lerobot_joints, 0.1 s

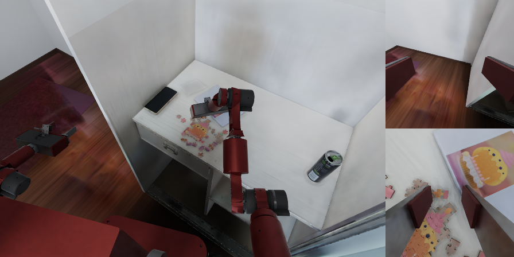R joints 147 -94 -101 -52 15 80 -14, 681 -152 34, 45 22 -87, 45 -89 1, 40. L joints -63 -91 106 -130 24 39 -17, 462 410 44, 92 -3 -40, -2 -100 1, 92. Camera 54 -236 802, 57 13 -81, 23 -97 0
{"right_j1.pos": 147.1, "right_j2.pos": -93.7, "right_j3.pos": -101.1, "right_j4.pos": -52.1, "right_j5.pos": 14.9, "right_j6.pos": 79.8, "right_j7.pos": -14.3, "right_grip.pos": 44, "left_j1.pos": -63.1, "left_j2.pos": -90.8, "left_j3.pos": 106.4, "left_j4.pos": -130.4, "left_j5.pos": 24.2, "left_j6.pos": 39.2, "left_j7.pos": -17.5, "left_grip.pos": 100}

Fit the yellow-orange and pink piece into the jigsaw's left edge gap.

{"right_j1.pos": 146.9, "right_j2.pos": -93.6, "right_j3.pos": -101.0, "right_j4.pos": -52.0, "right_j5.pos": 15.0, "right_j6.pos": 79.5, "right_j7.pos": -14.5, "right_grip.pos": 55, "left_j1.pos": -63.2, "left_j2.pos": -90.4, "left_j3.pos": 106.3, "left_j4.pos": -130.5, "left_j5.pos": 23.8, "left_j6.pos": 39.4, "left_j7.pos": -17.5, "left_grip.pos": 100}
